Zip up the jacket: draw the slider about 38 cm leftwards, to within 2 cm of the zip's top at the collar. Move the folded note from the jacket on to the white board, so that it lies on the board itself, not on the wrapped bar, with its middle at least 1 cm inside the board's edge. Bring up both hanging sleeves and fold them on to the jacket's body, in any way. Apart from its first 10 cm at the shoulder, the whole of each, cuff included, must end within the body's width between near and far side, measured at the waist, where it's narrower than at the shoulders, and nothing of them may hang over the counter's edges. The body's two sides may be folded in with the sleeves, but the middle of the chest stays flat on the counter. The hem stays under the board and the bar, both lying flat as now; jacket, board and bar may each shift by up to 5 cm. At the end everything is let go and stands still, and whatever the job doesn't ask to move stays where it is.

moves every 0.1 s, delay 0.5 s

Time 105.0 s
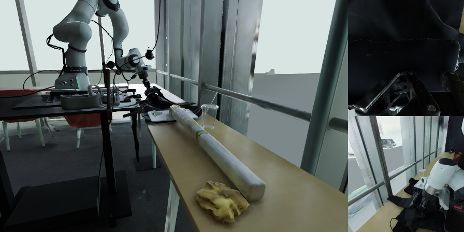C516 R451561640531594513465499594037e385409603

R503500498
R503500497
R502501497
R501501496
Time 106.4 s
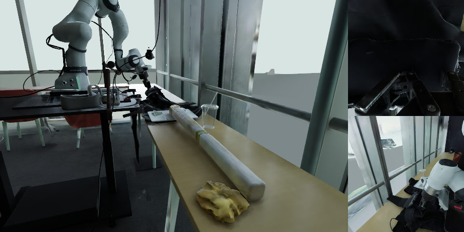C516 R453561641532594512464500593038e386410603

R522496506498500507490
R522502506498500507490
R521507506498501506490
R519514504497501507490
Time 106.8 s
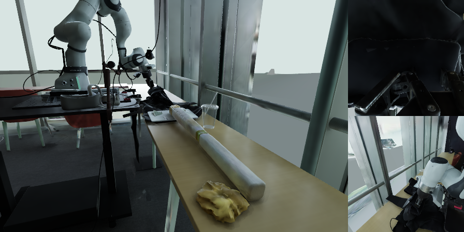C516 R459559643529595511463501593037e390409599

R517520504497501507490
R516526503497501507490
R513530502497501507490
R507532499497501507490
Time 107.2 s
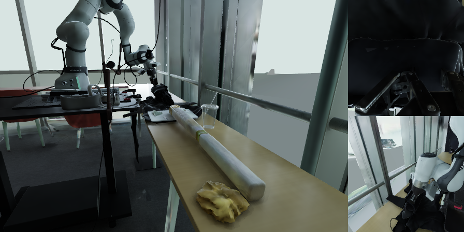C516 R466555646524597510463500593038e395408594

R502535496497501507490
R498537494496502507490
R494537493496502507490
R491539491496502507490
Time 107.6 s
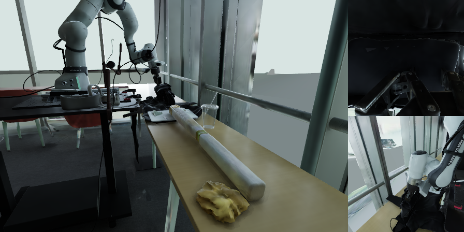C516 R473554650520598509462499593039e400410592

R489540491496502508490
R489540491496503508462
R487539490496503508463
R485538489497503508463
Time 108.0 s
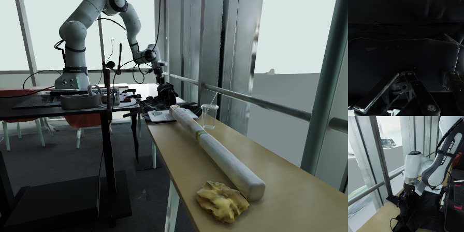C516 R477555651520598508462500592040e403412592

R483538488497503507490
R481538488497503507490
R480537487497503507490
R480537487497503507490
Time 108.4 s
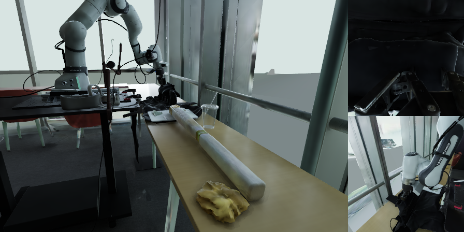C516 R479556652519598508461500592038e404414592

R480537487497503507490
R480537487497503507490
R480537487497503507490
R480537487497503507490
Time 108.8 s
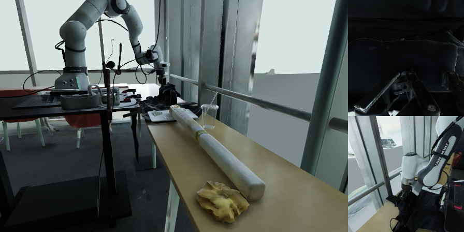C516 R480556652518598508461500592038e405415592

R480537487497503507490
R480537487497503507490
R480537487497503507490
R480537487497503507490
R500500500500500500490
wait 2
R498502499
R497502499
R497502499
R497493498499501502490
R497484498498501504490
R497475497497502506490
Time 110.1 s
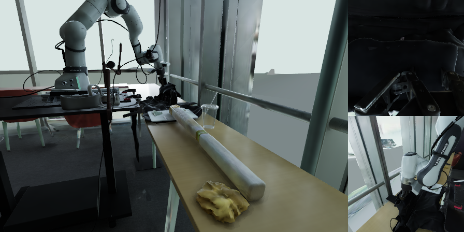C516 R481556652519598508461500592038e405415592

R498467497497502507490
R494464495497503509490
R490464492497503511490
R482476489496503514490
R477486487495503516490
R474497487494503516490
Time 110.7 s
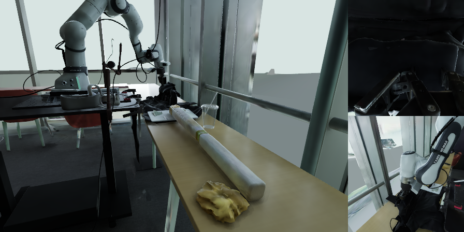C516 R480553652515599505461501592038e404413591

R474503487495503515490
R475507488495503515490
R477510489495503515490
R480513491495503515490
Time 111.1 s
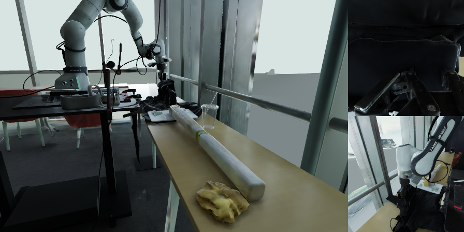C516 R475546650503600501461501592038e404410588

R483515493495503515490
R485517494494503516490
R486518494494503517490
R488518496494503517490
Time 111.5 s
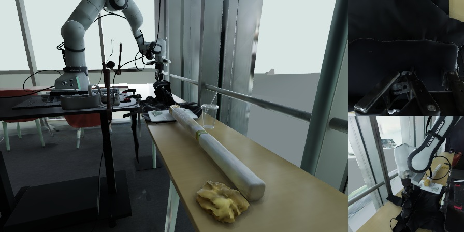C516 R466548646488599494461501592038e405410587

R491517497494503516490
R494516498494503517490
R495515499494504516490
R498513501496504513490
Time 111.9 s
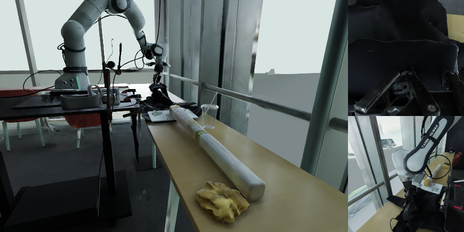C516 R458553643470594487461501592038e409416588

R499513502495504514490
R501514503495504515490
R502515503495504516490
R505516505495504517490
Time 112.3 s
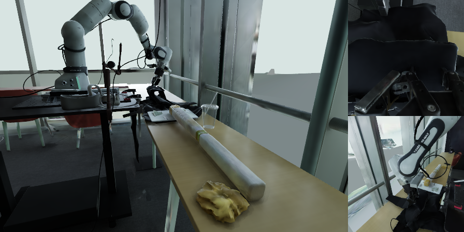C516 R455556641457588481461501592038e413423590

R508516506495503517490
R511517507495503516490
R511517507497503510490
R510518507499503505490
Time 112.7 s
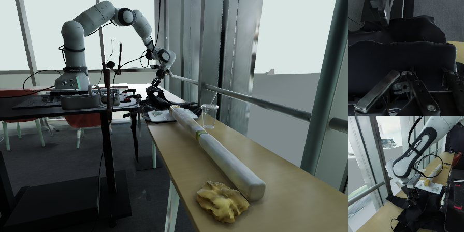C516 R453557640446580476461501592038e416435591

R511517507501503500490
R512516508501503498490
R512516508502503496490
R510516507502503496490e499518500
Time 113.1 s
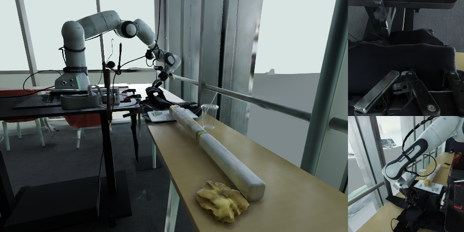C516 R453557640432568471461501592038e419451593

R508517507501503496490
R507517507501503496490
R507516506501503496490
R505516506501503497490
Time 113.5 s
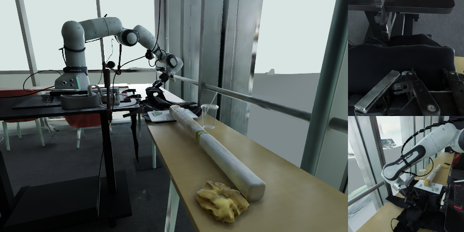C516 R454557640430565471461500592038e420460594

R504515506500503497490
R504514506500503497490
R503513506500503497490
R503512506500503497490
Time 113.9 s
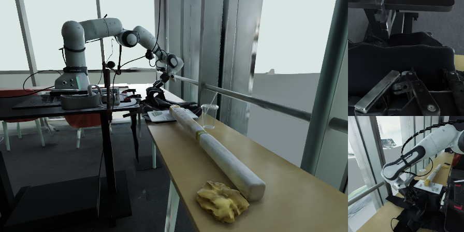C516 R455558641430566471462499592038e420462594

R503512506500502497490
R503512506500502497490
R503512506500502497490
R503512506500502497490
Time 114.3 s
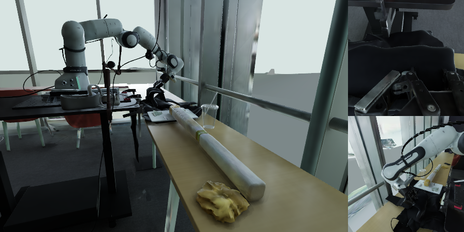C516 R455558641430566472462499592038e420463594

R503512506500502497490
R503512506500502497490
R503512506500502497490
R503512506500502497490
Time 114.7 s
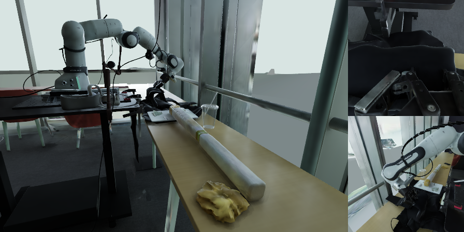C516 R455558641430566472462499592038e420463594

R503512506500502497490
R503512506500502497490e499503501
R503512506500502497490e499502501
R503512506500502497490e499502501
